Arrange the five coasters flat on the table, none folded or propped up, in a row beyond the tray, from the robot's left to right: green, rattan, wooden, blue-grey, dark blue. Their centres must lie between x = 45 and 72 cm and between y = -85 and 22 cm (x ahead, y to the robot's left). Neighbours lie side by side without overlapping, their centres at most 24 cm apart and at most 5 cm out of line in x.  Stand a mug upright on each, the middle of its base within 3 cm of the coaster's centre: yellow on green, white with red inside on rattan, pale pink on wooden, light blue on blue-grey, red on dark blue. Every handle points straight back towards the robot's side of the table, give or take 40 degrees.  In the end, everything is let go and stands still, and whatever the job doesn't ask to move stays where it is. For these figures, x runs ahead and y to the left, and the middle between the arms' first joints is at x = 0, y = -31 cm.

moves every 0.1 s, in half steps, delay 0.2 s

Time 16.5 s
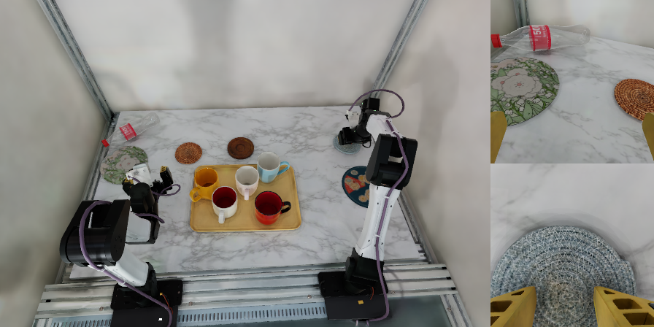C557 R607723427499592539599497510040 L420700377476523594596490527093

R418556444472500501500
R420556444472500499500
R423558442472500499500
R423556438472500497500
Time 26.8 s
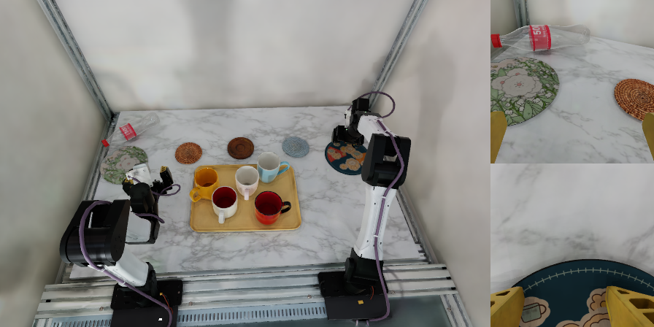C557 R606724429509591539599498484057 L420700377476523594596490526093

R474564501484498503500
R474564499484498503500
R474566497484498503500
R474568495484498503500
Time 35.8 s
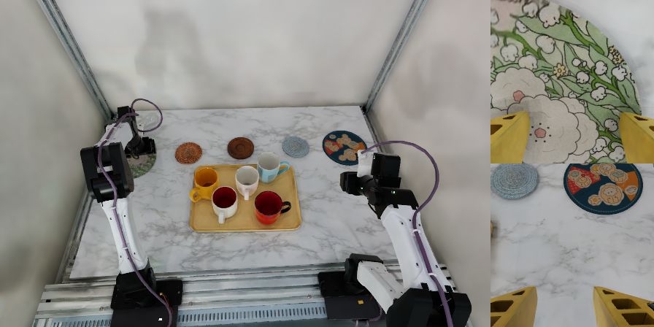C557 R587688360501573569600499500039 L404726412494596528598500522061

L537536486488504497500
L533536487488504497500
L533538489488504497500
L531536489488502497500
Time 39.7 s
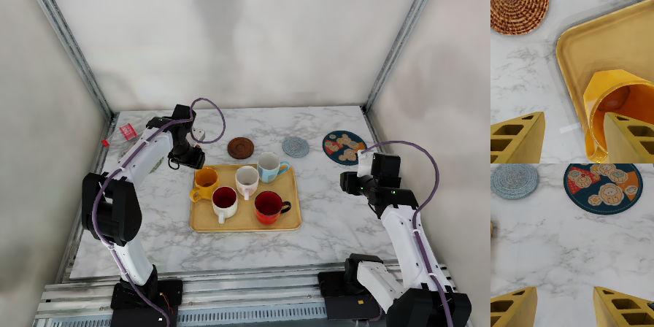C557 R587688360501573569600499500039 L461696376509597522595498469039

L502468506518496497500
L500464508518496497500
L498464508518496497500
L498464508518496497500
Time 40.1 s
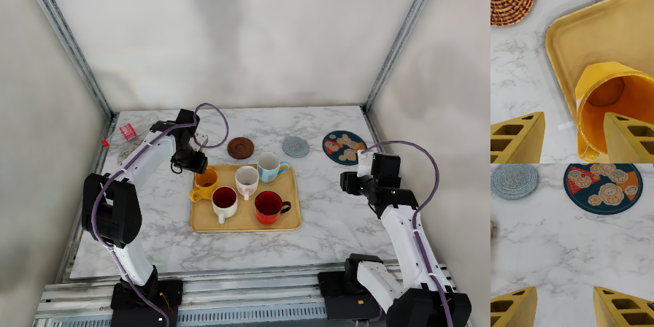C557 R587688360501573569600499500039 L462697375509597521595498469039

L498464508518496497500
L498468506516496497500
L498478506512498499500
L496492504
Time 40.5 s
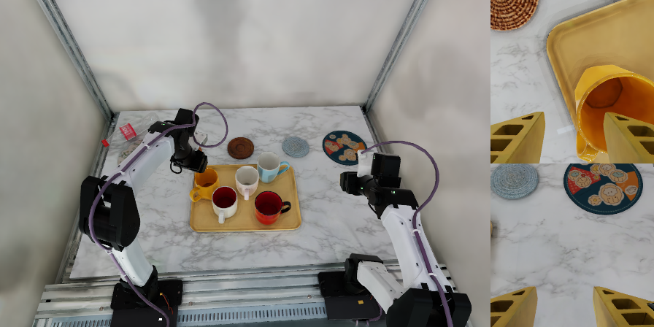C557 R587688360501573569600499500039 L462694376510596527595498470039

L498502502
L498504500
hold
hold
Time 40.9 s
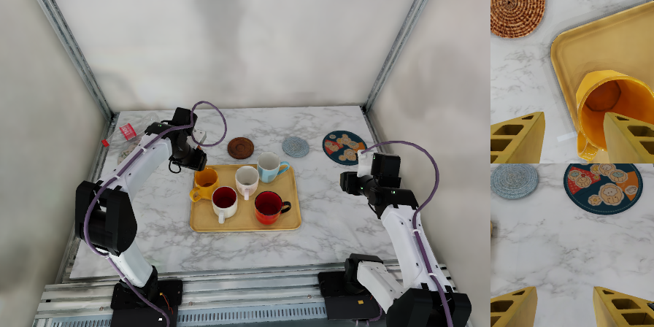C557 R587688360501573569600499500039 L462692376510595530596499471039

hold
L504514496498498500500
L506526492498496500500
L509544488498494500500
L510552490500494500500
L508550498504494500500
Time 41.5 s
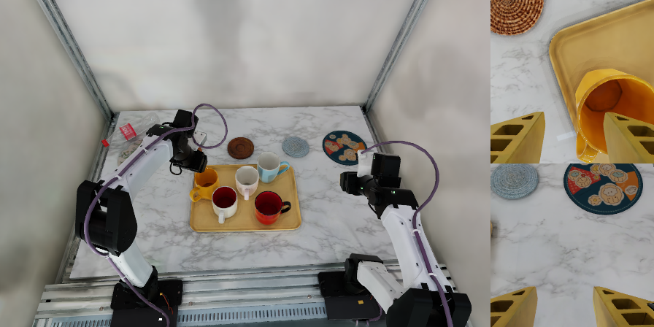C557 R587688360501573569600499500039 L463696375509596528596499472039

L506544506506496498500
L503536512508496498500
L501534514506498498500
L501528514506498498500
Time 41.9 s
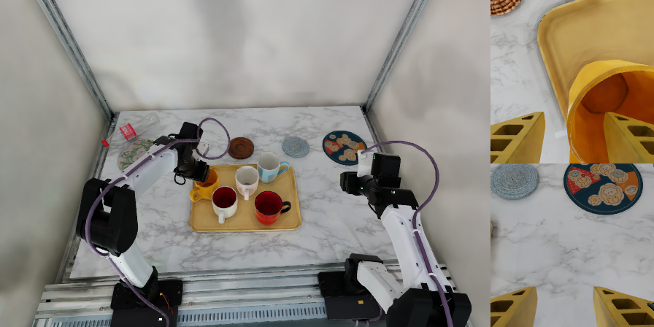C557 R587688360501573569600499500039 L463706373508596527596499473039

L501524512
L502518508
L502512506
L502510504498498500490
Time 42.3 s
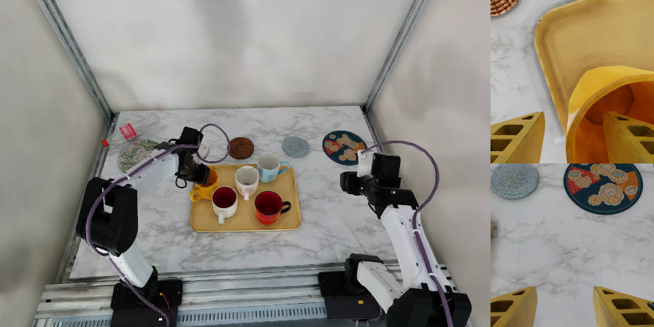C557 R587688360501573569600499500039 L463708374509595530596499473039

L502510502498498500490
L500510502496500500488
L500510502496500500493
L500510500
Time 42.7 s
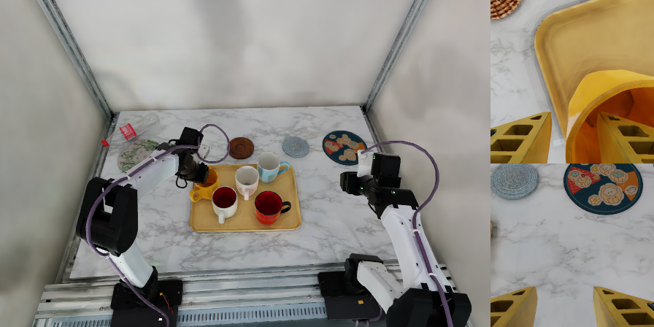C557 R587688360501573569600499500039 L464708374509595531597499474027

L500508500
L500504500
hold
L502498502500500500477
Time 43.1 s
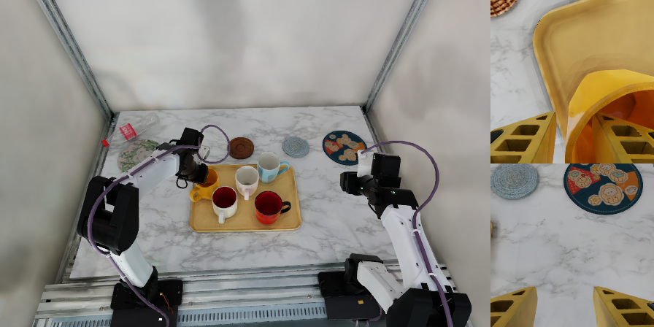C557 R587688360501573569600499500039 L464710374509595530597499474024

L502498502500500500477
L502498500500500500492
L500500502500500500492
L500500502500500500492
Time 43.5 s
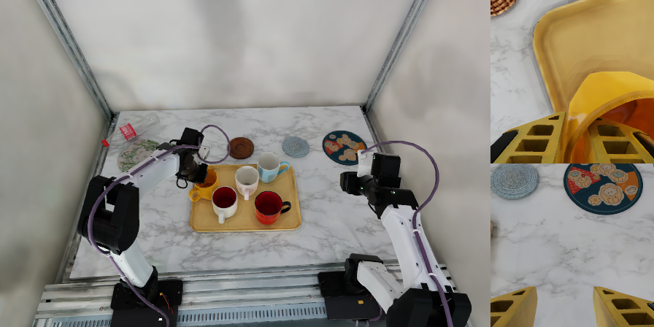C557 R587688360501573569600499500039 L464710374509595530597499474009

L500482502
L502466502
L500448502
L500432504
L502428508
L502434508506500498492
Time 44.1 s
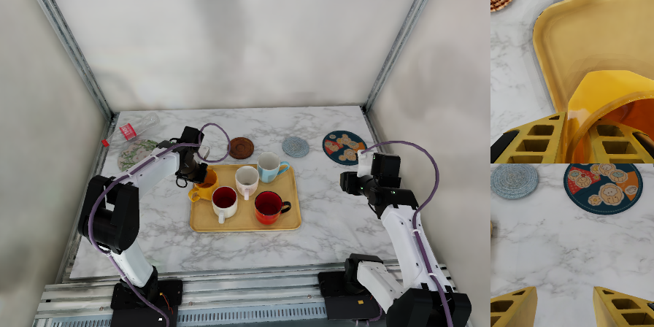C557 R587688360501573569600499500039 L463707373508596527597499474009

L500452502
L500462500
L500464502506500498492
L502464506508500498492
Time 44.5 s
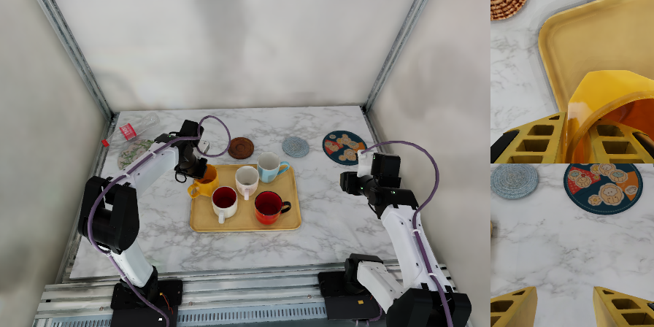C557 R587688360501573569600499500039 L463704374508596526597499474009

L504462508510500498492
L504462510510500496492
L504464510510500496492
L504468506508500496492
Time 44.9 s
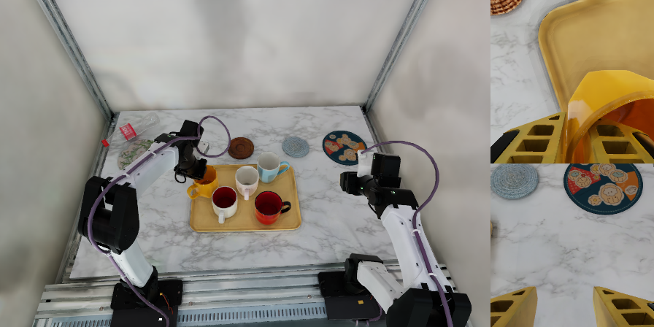C557 R587688360501573569600499500039 L463703373508596525597499474009

L502476502508500498492
L500482500
L502488500
hold
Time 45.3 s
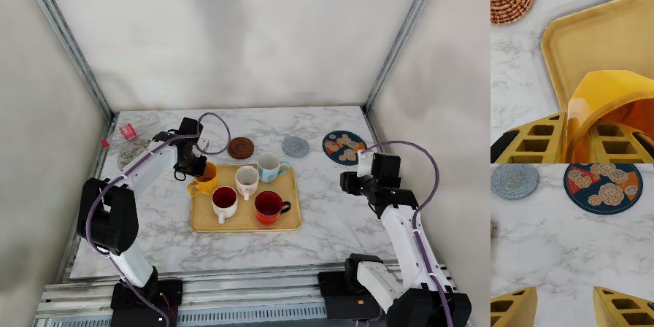C557 R587688360501573569600499500039 L464699374509595529597499474009

hold
L500504500
L498504502
L500504502
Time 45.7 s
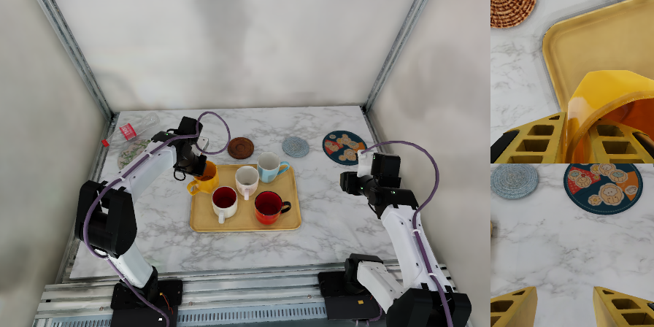C557 R587688360501573569600499500039 L464698374508595530597499474009

L500504500
L500504500
L500504500
L500504500
L500504500
L500504500
L500504500
hold
L500504500
L488502505498496500492
L475502511498492500492
L449498524498484500492
L420494536498474500492
L390490551498464500492
L373488560498458500492
L365496562496454500492
L363504558494454500492
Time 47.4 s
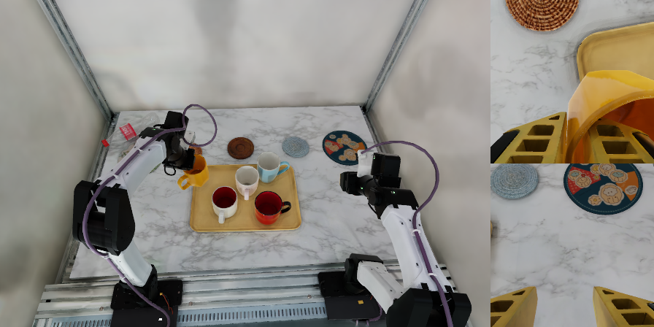C557 R587688360501573569600499500039 L449696382504594533600499491009

L363508556492454500492
L361510554492454500492
L363512554492454500492
L362516552492452500492
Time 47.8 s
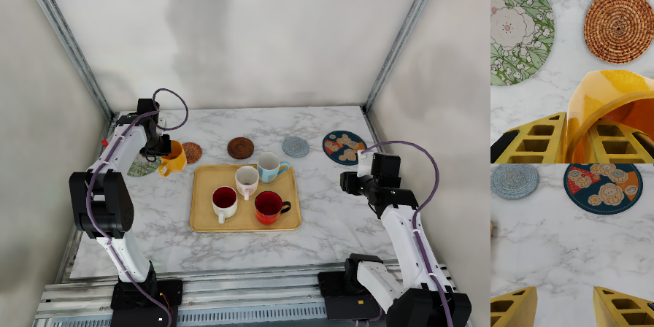C557 R587688360501573569600499500039 L427694393496594534599499516009

L372522544492456498492
L380528539492458498492
L399540527490466498493
L413550524490472498493
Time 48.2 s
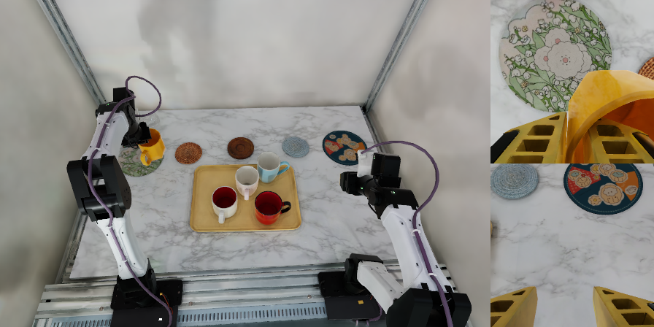C557 R587688360501573569600499500039 L408695402489594533593499536009

L435558513490480498493
L450560508490486498493
L464552504492492500493
L470540507496494500493
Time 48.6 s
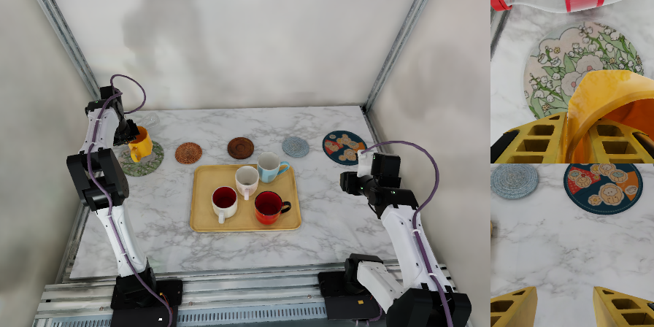C557 R587688360501573569600499500039 L395701406485595528587499549009

L476526509
L478518509
L478518509
L480518507
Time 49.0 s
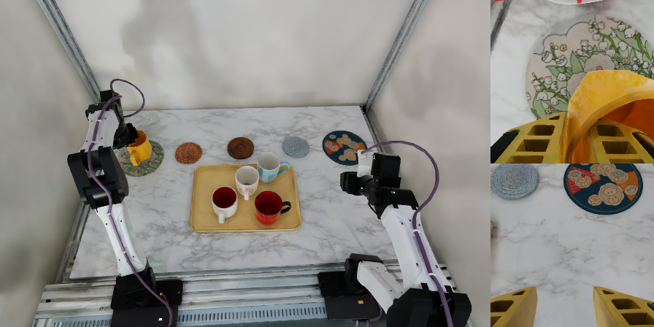C557 R587688360501573569600499500039 L394704406485595526587499550009

L480518507
L480518507
L482516505
L488508505
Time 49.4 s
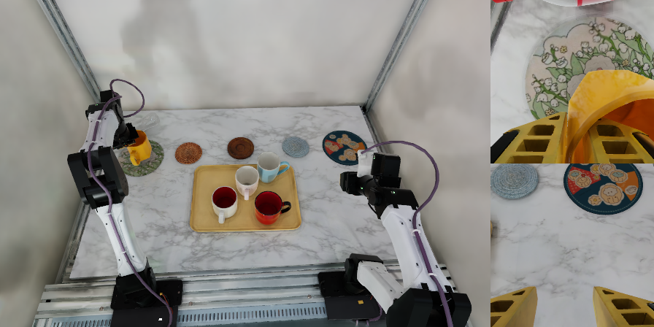C557 R587688360501573569600499500039 L393706407485595526586500550009

L494498504
L500494504
L502494504
hold
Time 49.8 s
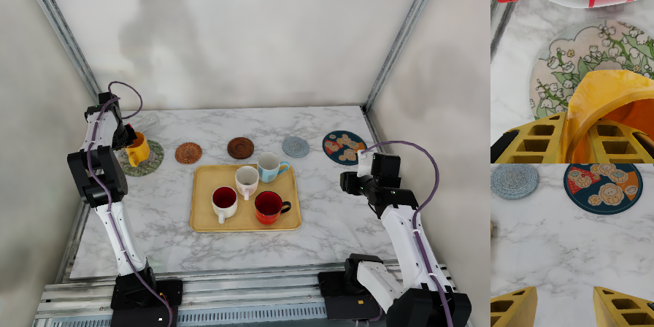C557 R587688360501573569600499500039 L391707407485595526586500551009

hold
hold
L502502498
L502502496
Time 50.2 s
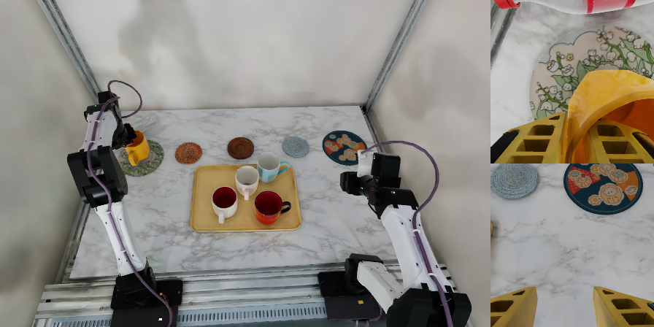C557 R587688360501573569600499500039 L391706408484595527586500551009

L502502498
L502502498
L502502498
L502502498
L502502498
L502502498
L502502498
L502502498
hold
L498506500
L492508502
L490516504
L488522503
L490526502
L490530504
L490528502
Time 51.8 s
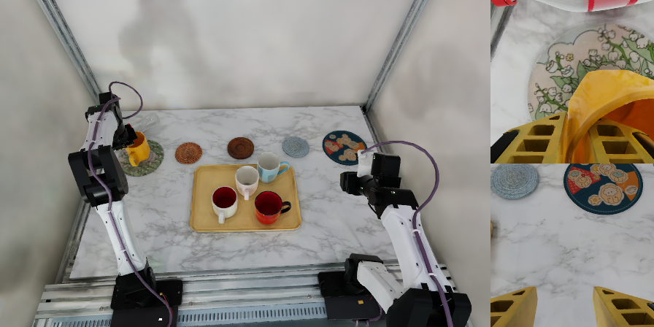C557 R587688360501573569600499500039 L391708408485596525586500551009

L490534500
L494540490496502498493
L495544484492502498493
L497540484492502498529
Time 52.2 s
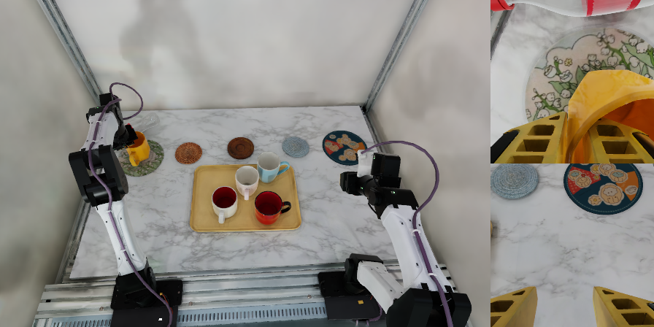C557 R587688360501573569600499500039 L391710409484595527586500551009

L497540484492500498529
L497540484492500498521
L497542478490502496500
L497542476490502496500
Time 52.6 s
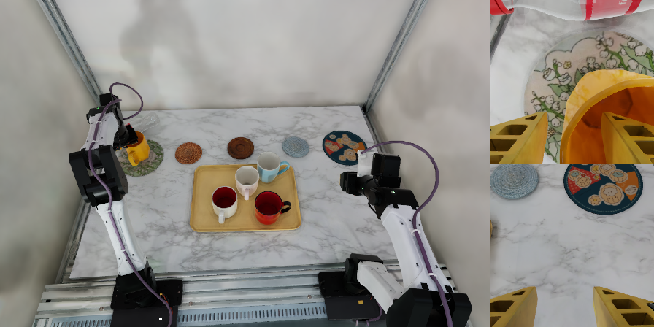C557 R587688360501573569600499500039 L391709410484595528586499551036

L499544476488502495500
L499516478492502498500
L501484488
L504444490500502500500
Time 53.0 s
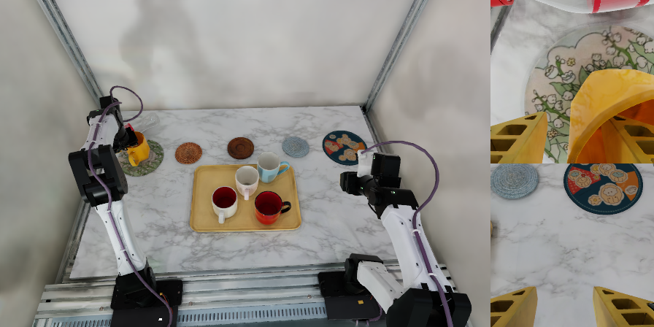C557 R587688360501573569600499500039 L390712408484595527585500552036

L504408490502502502500
L521378483506508504500
L537364474508512504500
L580390448504526504500
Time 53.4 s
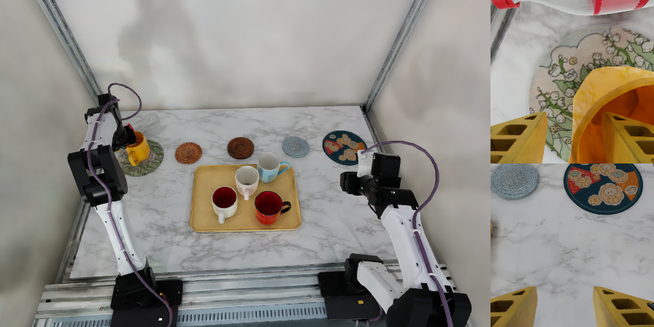C557 R587688360501573569600499500039 L390706409484595527585499552036

L615408431504536502500
L648436421502546502500
L653454427504550500500
L647464437506548500500
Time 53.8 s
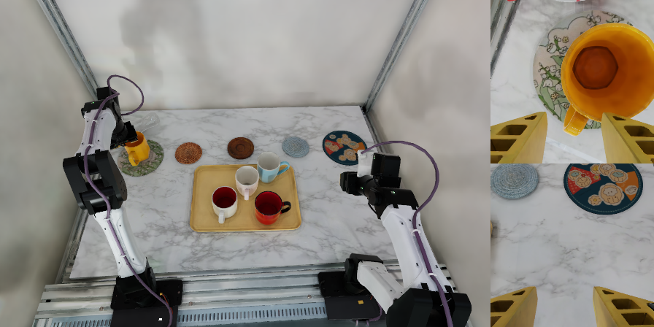C557 R587688360501573569600499500039 L402696398486595527591501542036

L641466438508548498500
L641466438510548498500
L643464436510548496500
L645464436510546496500
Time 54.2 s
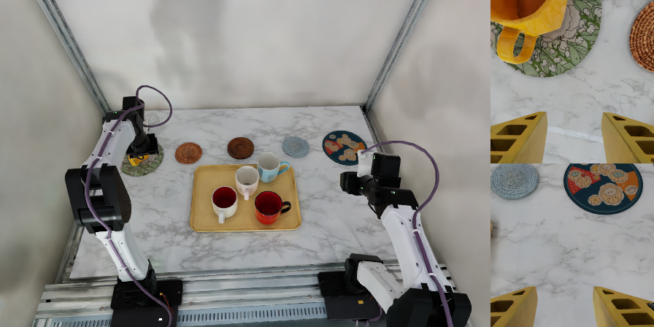C557 R587688360501573569600499500039 L424695386493596527598502519036

L643466434508546494500
L641472430506546494500
L637474428504544494500
L629480428504540494500
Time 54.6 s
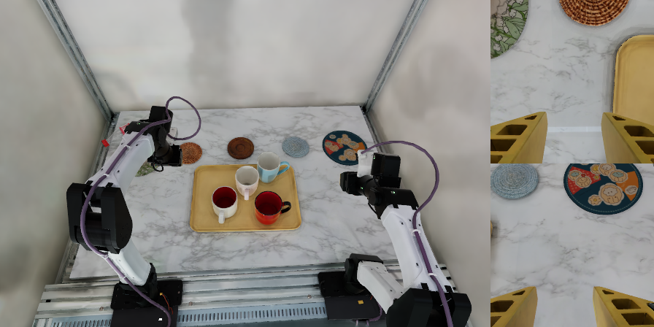C557 R587688360501573569600499500039 L447693376500596530600502495036

L619484429502536494500
L599492434502526494500
L587498444502518494500
L568504455504510494500
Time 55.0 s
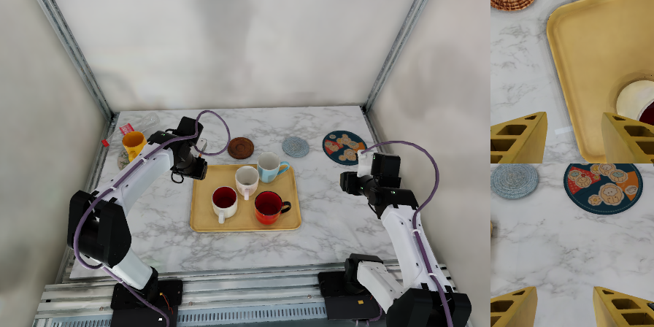C557 R587688360501573569600499500039 L467693366507596528596501472036

L556504464504504494500
L537500478506500494500
L527496485508498494500
L514492493508496496500
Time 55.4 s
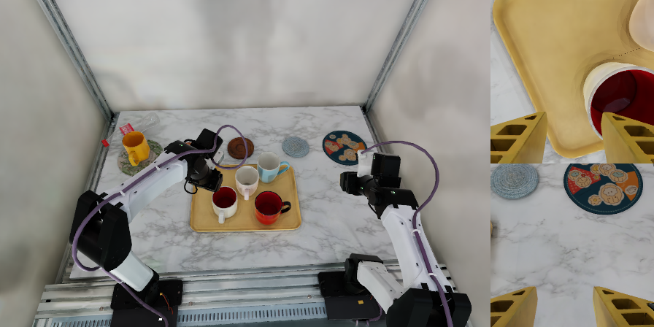C557 R587688360501573569600499500039 L477697359510596525594500466036

L508486494508496498500
L504482498508496498500
L502482498508498498500
L502482496506498498500
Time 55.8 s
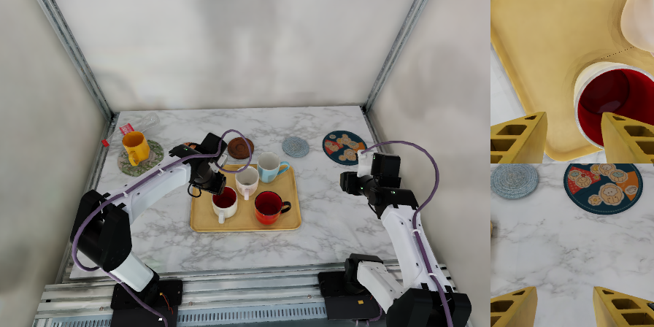C557 R587688360501573569600499500039 L478698359510596526594500467036

L502482496506498498500
L502484496506498498500
L500486496
L498492498
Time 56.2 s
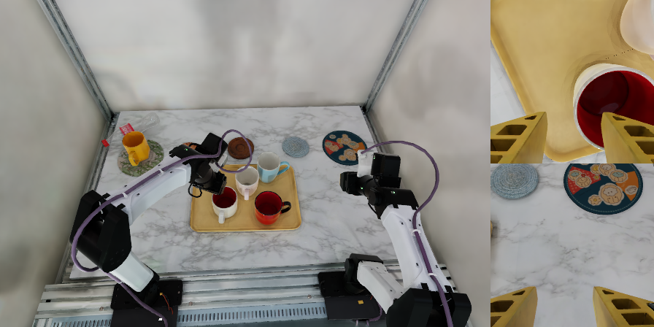C557 R587688360501573569600499500039 L479697359510595528594500467036

hold
hold
hold
hold
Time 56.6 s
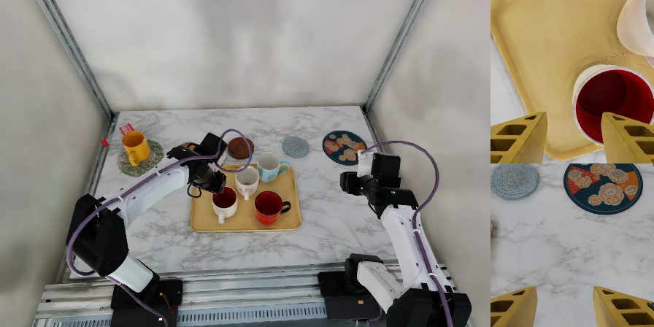C557 R587688360501573569600499500039 L479696359510595530595500468036

L502516500
L504528502
L506546502
L508554506
L510560508
L509560512
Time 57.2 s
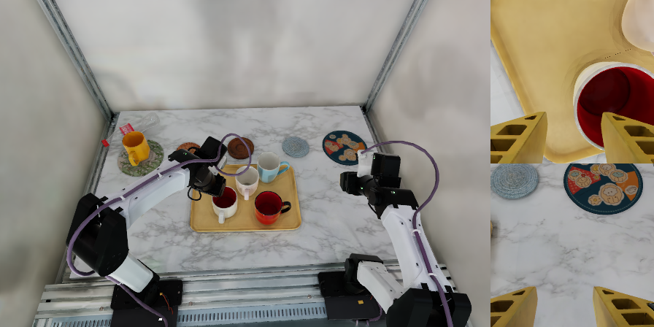C557 R587688360501573569600499500039 L478701357510595529595500468036

L511556515
L509556512
L510546510
L508538510
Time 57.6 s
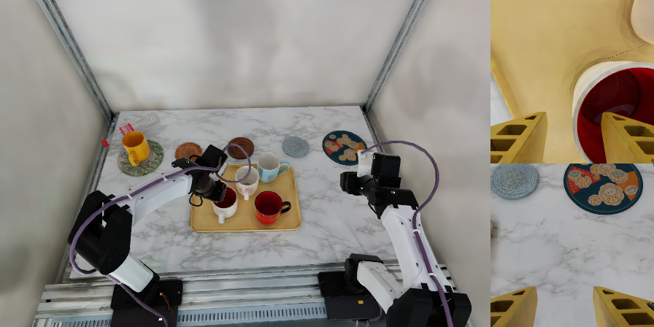C557 R587688360501573569600499500039 L478709358510595530595500468036

L508526508
L508520506
L506518504498502502493
L504518502496502502493
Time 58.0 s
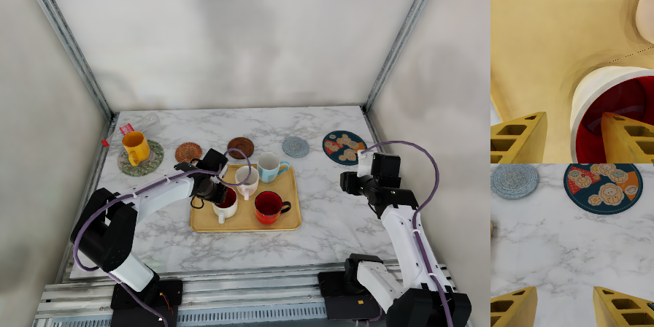C557 R587688360501573569600499500039 L479711358511594531595499468036

L504518500496502502489
L502520500496502502493
L502516500
L502510500
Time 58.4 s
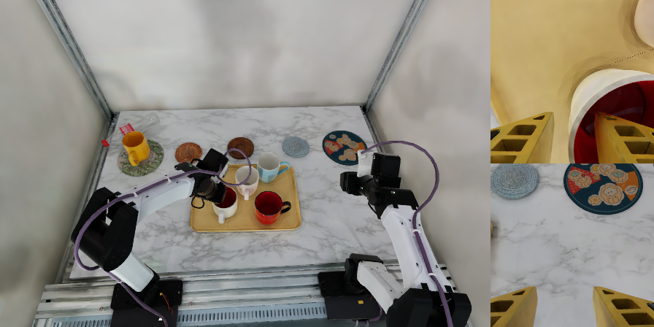C557 R587688360501573569600499500039 L479712359511595531595499468023

hold
hold
L502500498498500500477
L500500498498500500477
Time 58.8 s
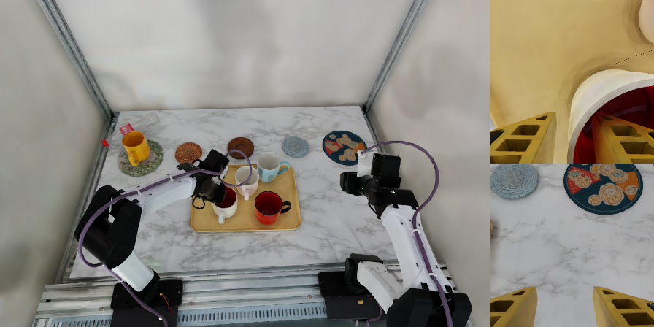C557 R587688360501573569600499500039 L479713359510595530595500468023

L500500498498500500492
L500500498498500500493
L500500498498500500493
L500482498
L500466498
L500448498
L500430500
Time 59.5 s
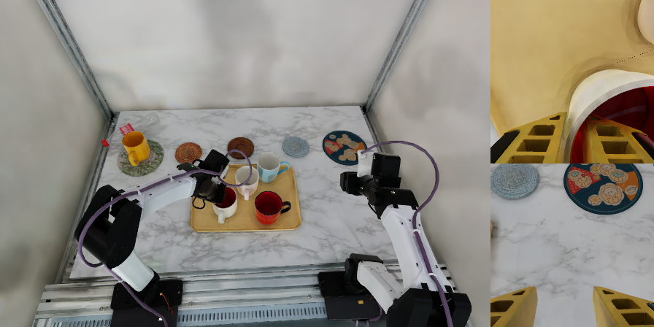C557 R587688360501573569600499500039 L479713359511595530595500468008

L504426506
L509424512506500494493
L508438510508500494493
L506446508508500494493
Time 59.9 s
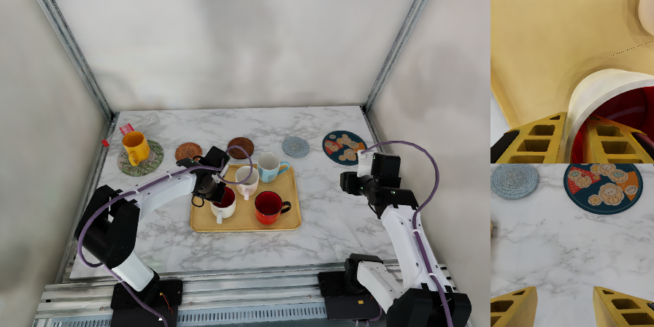C557 R587688360501573569600499500039 L479709358508596526595501468008

L508450508508500494493
L510450510508500492493
L509450512510500492493
L511448515510500492493
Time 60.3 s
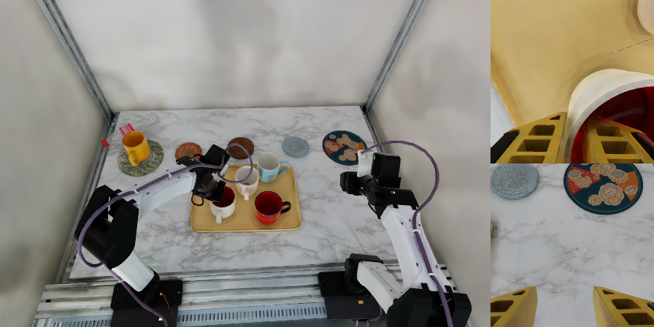C557 R587688360501573569600499500039 L478709357507597525595501468008

L511452515510500492493
L508462510508500492493
L504478502506500496493
L500494498
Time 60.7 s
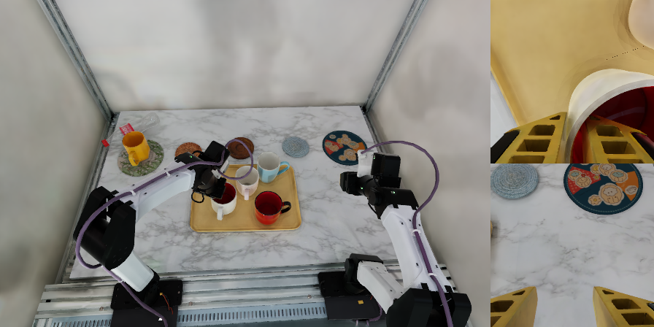C557 R587688360501573569600499500039 L479704359510595529595500468008

L500504498
L500506500
L500504500
L500504500
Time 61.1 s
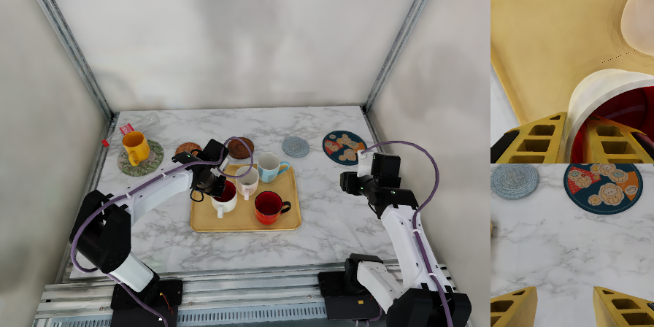C557 R587688360501573569600499500039 L480702359510595529594500467008

L500504500
L500504500
L500504502
L500504502
L500504502
L498504502
L500504502
L498504502
L500504502
L500504500
hold
L491502512
L483500521
L466494551500496500493
L449490576500494500493
L433482607500494498493
L426478621498496498493
L424480623496500498493
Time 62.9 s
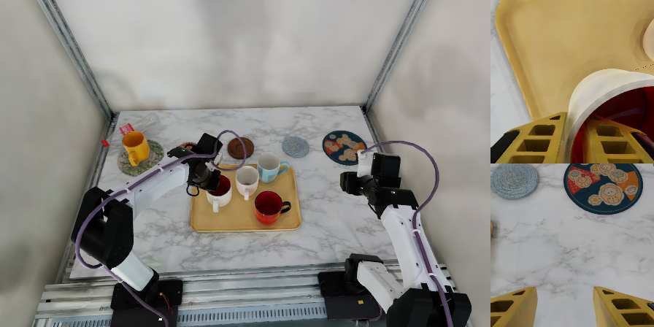C557 R587688360501573569600499500039 L471702368507595531597501475008

L423488617494502498493
L423498609492504498493
L423504605490504498493
L429508599490504496493
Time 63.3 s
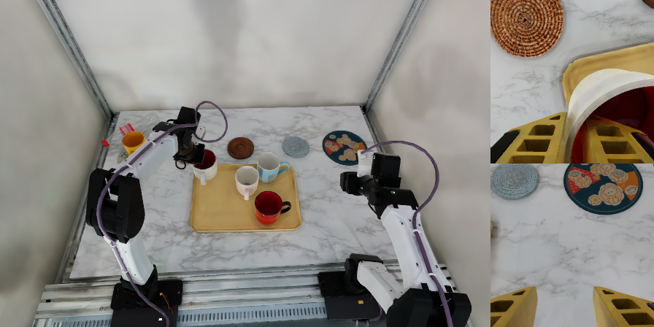C557 R587688360501573569600499500039 L457698391504594534598502482008

L434512593490504496493
L445526574490504496493
L455538558488506495493
L470550535488508493493
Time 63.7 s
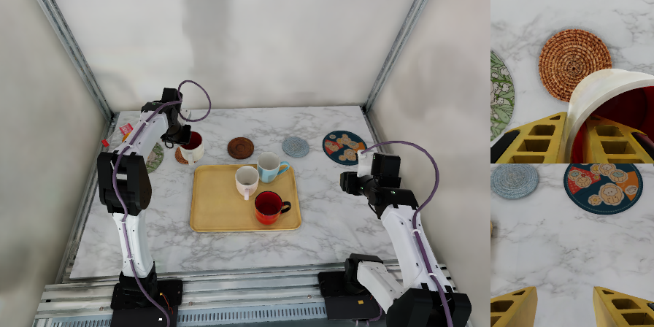C557 R587688360501573569600499500039 L444699410502594535599503487008

L481554523488508493493
L489546512490508494493
L495534512494508492493
L500518510498508492493
